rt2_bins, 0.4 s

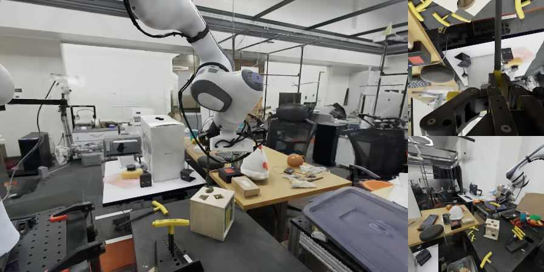R 620 40 344, 14 71 -69, -94 32 14, 11. Camera 183 -544 547, 57 80 -21, 82 -58 0

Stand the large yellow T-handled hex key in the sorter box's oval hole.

0 131 144 112 166 105 141 254
